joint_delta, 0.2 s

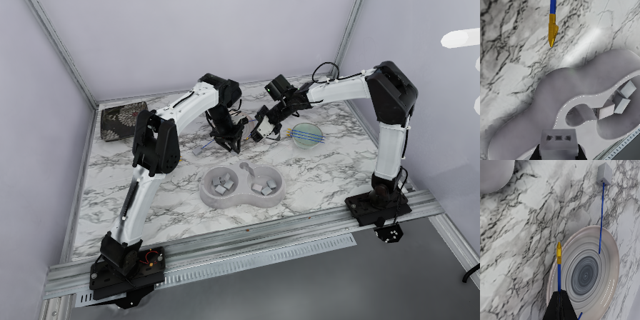R joints 35 110 73 -18 -23 -96, 350 -76 83, 21 62 -76, 60 53 60, 1. L joints -46 139 132 -85 23 -3, 271 18 98, -29 -24 -93, -62 -69 37, 23. Camera -263 151 768, 58 -16 -80, -27 -96 0

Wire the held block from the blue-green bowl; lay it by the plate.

R526492509516491501499 L505504513490514498487
